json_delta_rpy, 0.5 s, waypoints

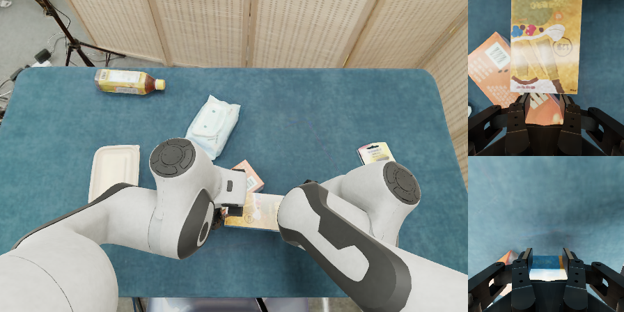R 390 -155 109, 2 29 -96, -100 4 -1, 40. L 397 26 111, 0 -18 -98, -100 3 0, 40. Camera 241 -10 844, 37 1 -93, 6 -100 1

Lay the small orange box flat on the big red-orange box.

{"right": {"position": {"x": 40.3, "y": 63.9, "z": 0.2}, "rotation": {"roll": 0.5, "pitch": 0.5, "yaw": 8.2}}, "left": {"position": {"x": 17.3, "y": 47.8, "z": 1.8}, "rotation": {"roll": -0.6, "pitch": -0.1, "yaw": 7.9}}}
